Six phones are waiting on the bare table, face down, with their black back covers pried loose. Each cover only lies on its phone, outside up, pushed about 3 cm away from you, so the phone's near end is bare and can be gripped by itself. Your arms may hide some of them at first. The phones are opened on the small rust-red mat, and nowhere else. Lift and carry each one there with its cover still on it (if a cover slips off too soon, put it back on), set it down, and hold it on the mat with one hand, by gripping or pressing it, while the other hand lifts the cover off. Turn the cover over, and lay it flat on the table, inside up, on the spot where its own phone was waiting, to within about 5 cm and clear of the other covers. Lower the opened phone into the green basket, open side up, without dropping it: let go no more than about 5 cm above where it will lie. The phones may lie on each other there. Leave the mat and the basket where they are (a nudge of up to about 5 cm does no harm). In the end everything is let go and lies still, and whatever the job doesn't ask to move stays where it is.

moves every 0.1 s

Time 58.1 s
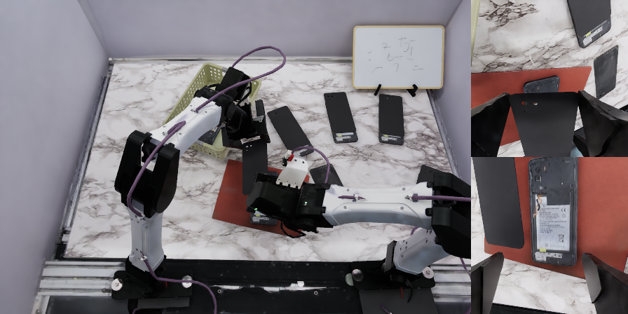C561 R517715338485573567595530489092 L511710382547585525588452498075

R512455503496489525500 L517449511505503463490
R508456505497488525500 L517445514505503462490
R503457507497487525500 L517443516506503462490
R498461510498486525500 L516443517506503462490
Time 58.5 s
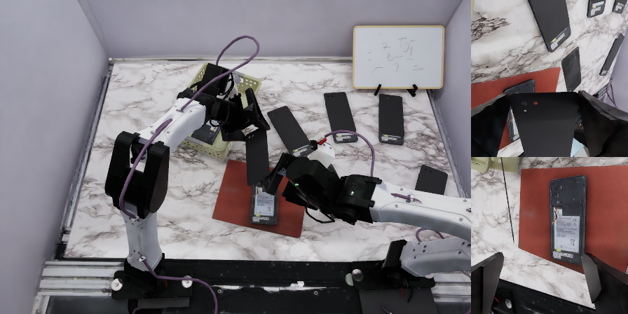C561 R523701344465566567583555489092 L512703387568568527571429501075

R494464511498485526500 L516444516506503462490
R492469512499484526500 L515446513506504463490
R491469513500483527500 L515447511506504463490
R489470512502483526500 L513452507506505466490
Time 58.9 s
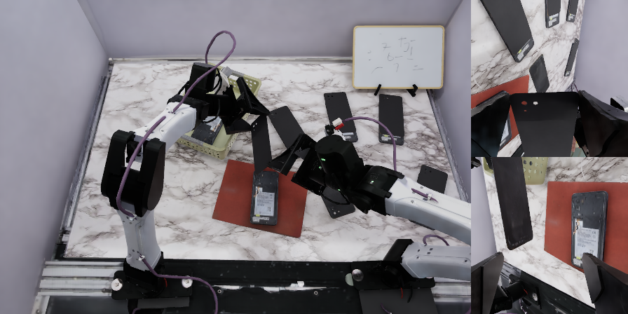C561 R525695352449557564568572489092 L513696392583546531548412503075

R488471510503483526500 L511456505506505468490
R487473507504484524500 L509462503506505471490
R488475507504485523500 L508468501506505473490
R489480508503486521500 L507474499505505475490
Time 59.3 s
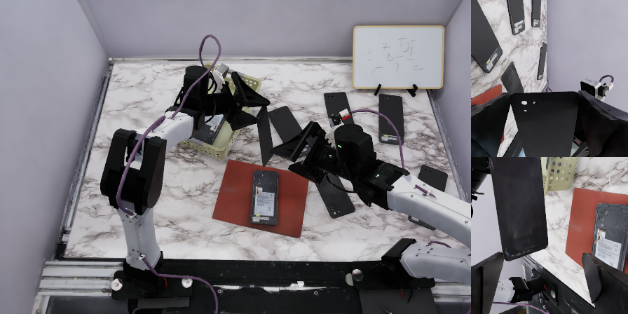C561 R525690358435544562552585494092 L515690394591525533526403502075

R490483508502487521500 L505477497505505477490
R491485508502488522500 L504477497506505478490
R492484507503488522500 L502477495506505480490
R494484506504490519500 L502477493507506483490
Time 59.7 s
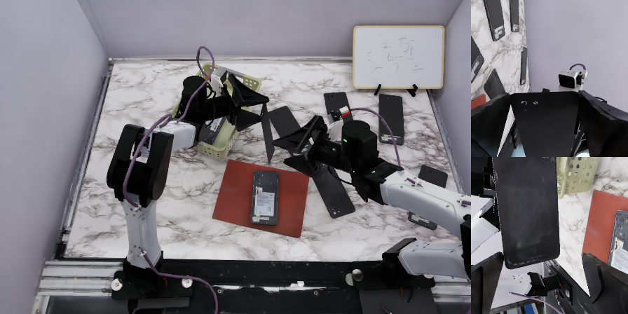C561 R524689362425532558536593495092 L516690396593509535509400503075

R495484505504491518500 L501478491506506488490
R496484504504492517500 L501479491507506491490
R495484501504491517500 L500482492506505494490
R495483500505490518500 L500488493505505496490
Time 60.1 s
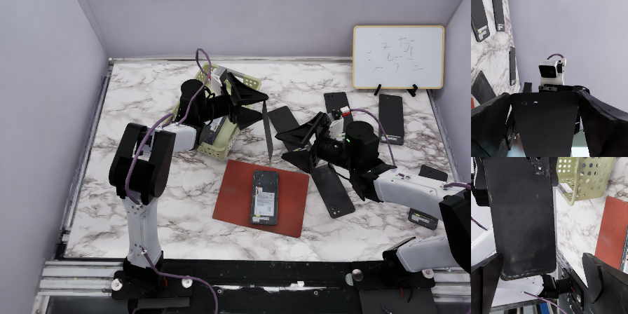C561 R524689366421521558522597495092 L516686395594501534501400500075

R495482500505490520500 L500492494504505497490
R496482498506490519500 L500495495503504498490
R496481496506490518500 L499498497
R496479493507491513500
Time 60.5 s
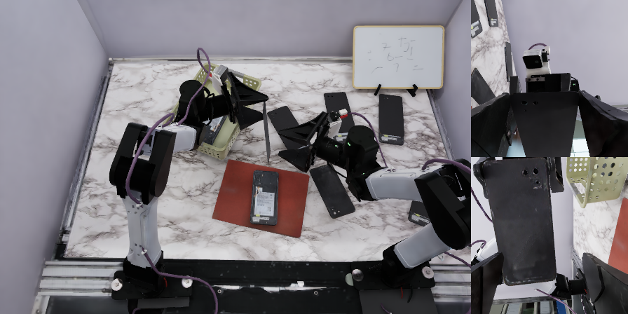C561 R524689369418509556507600494092 L516684393595498530499400497075

R496479492508492509500
R497483491507493505500
R497488491505493502500 L500501502
R497494492503493501500 L500501502
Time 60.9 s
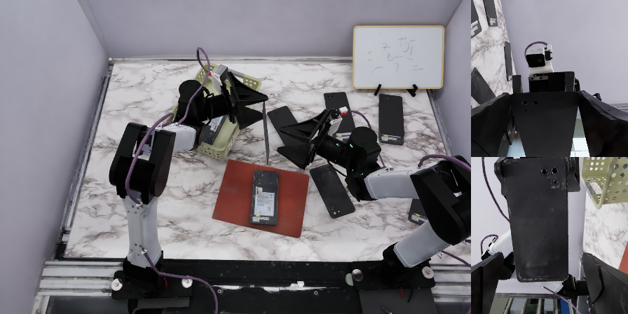C561 R524685368416502555501600498092 L516684393596497529498400497075

R497496492503494500500 L500501502
R498496493503495500500
R498497496502496500500
R499498498502498500500
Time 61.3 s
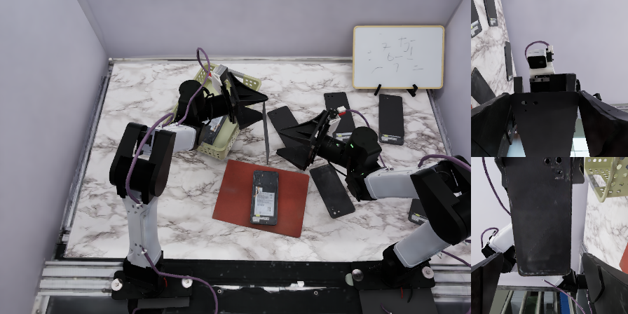C561 R524685366414501551501600499092 L516684393596498529498400497075

R500498500
R500498501
hold
hold
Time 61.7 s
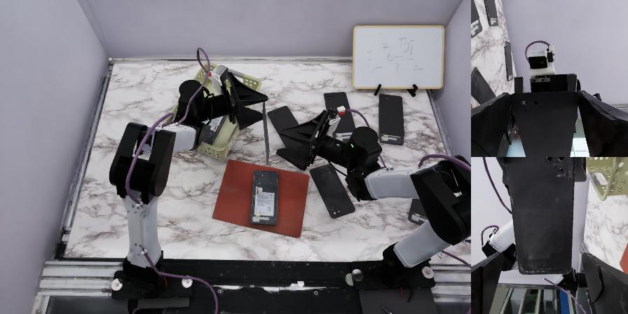C561 R524685366413501550501600500092 L516684393596498529499400497075

hold
hold
hold
hold
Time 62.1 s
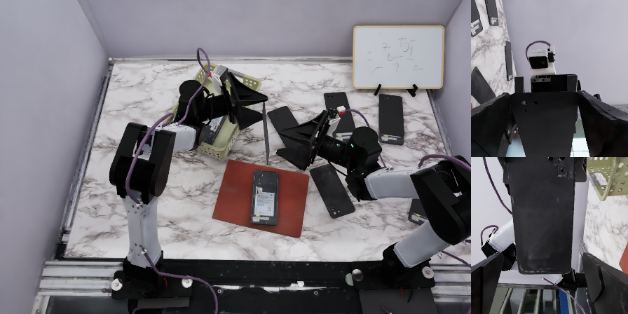C561 R523685366413501550501600500092 L516684393596498529499400498075

hold
R494498498
R489498495500501501500
R489498495
R487498493
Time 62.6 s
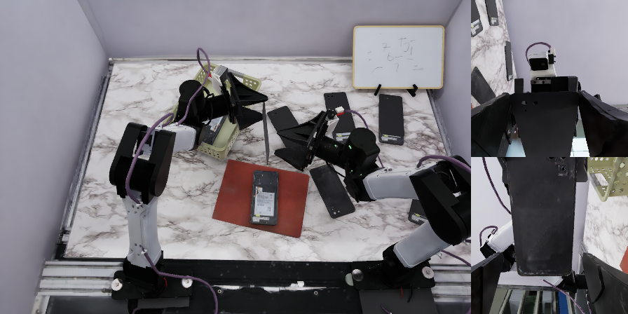C561 R522685366414501551501600500092 L516684393596498529499400498075

R487498493
R487499493
R488499493
R489499494
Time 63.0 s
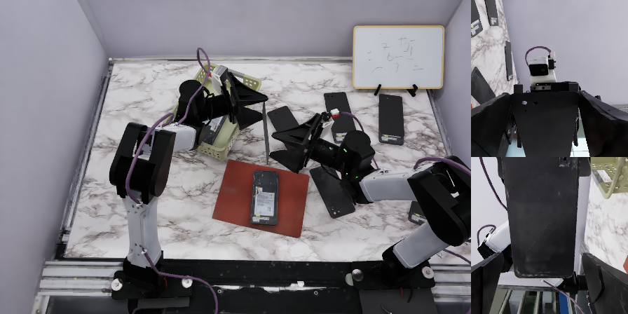C561 R519684364414500551501600500092 L516684393596498529499400498075

R492499495
R491499495
R491499494
R492499495
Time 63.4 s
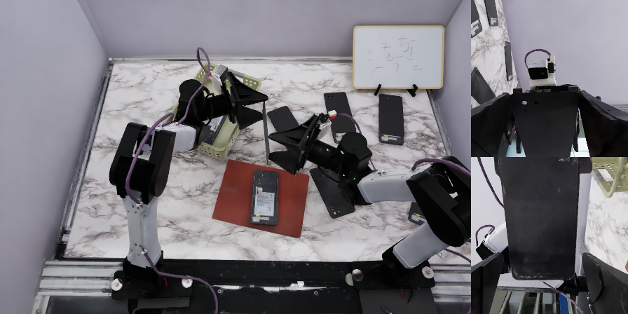C561 R517684363414500551501600500092 L516684393596498529499400498075

R494499495
R496499497
R497499497
R496499497
